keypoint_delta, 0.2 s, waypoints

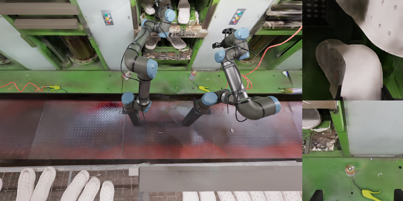R 570 944 876, -1 88 47, 100 0 2, 87. L 23 850 1204, -36 46 81, 18 89 -42, 47. Camera 1663, 0 92 38, 100 0 0

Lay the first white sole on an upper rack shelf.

L493492452503460523519531489
